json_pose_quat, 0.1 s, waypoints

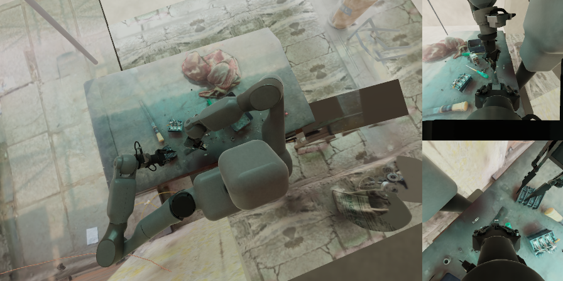R 257 100 31, -12 13 -98, 71 71 0, 1. L 249 219 91, 0 -70 -71, -100 0 0, 30. Camera 73 56 1145, 17 -5 -98, -36 -93 -1
{"right": {"position": [0.257, 0.100, 0.031], "rotation": [0.082, -0.381, -0.920, -0.035], "gripper": 0.001}, "left": {"position": [0.249, 0.219, 0.091], "rotation": [0.268, 0.654, -0.654, 0.270], "gripper": 0.030}}

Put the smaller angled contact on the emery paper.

{"right": {"position": [0.257, 0.102, 0.024], "rotation": [0.083, -0.382, -0.920, -0.035], "gripper": 0.000}, "left": {"rotation": [0.271, 0.651, -0.655, 0.270]}}
